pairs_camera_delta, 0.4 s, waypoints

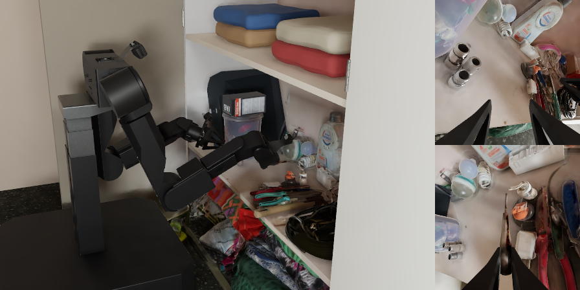R 199 58 1832, 44 38 81, 30 79 -53, 12. L 14 -5 2029, 92 39 2, 19 -42 -88, 46. Camera 802, 0 -94 -34

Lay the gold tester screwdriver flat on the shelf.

R: position x=-32 y=-21 z=+21 rotation rx=+22.7 ry=-3.3 rz=+8.2 grip=-12 | L: position x=+50 y=-6 z=-52 rotation rx=-21.9 ry=+7.3 rz=-1.8 grip=-1
